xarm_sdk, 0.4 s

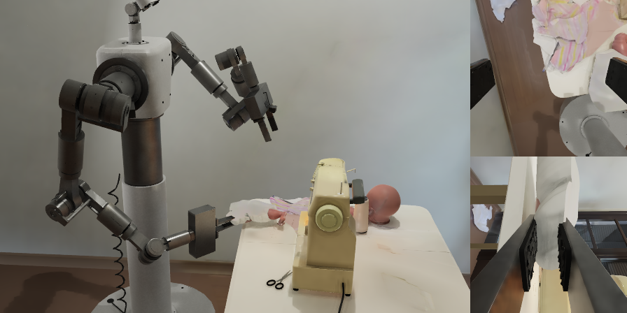R 329 -62 27, 71 70 -1, 1 0 100, 13. L 452 158 290, 35 3 -93, -20 -97 -10, 94. Camera 515 -1776 900, -10 93 -34, 99 10 0
right.set_servo_cartesian([329.2, -61.6, 27.3, 90.4, -0.4, 134.4])
right.set_gripper_position(120)
left.set_servo_cartesian([451.7, 157.5, 289.9, -173.7, -19.9, -13.9])
left.set_gripper_position(849)

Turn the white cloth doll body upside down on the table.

right.set_servo_cartesian([329.8, -60.1, 51.4, 90.2, 15.9, 134.1])
right.set_gripper_position(0)
left.set_gripper_position(850)
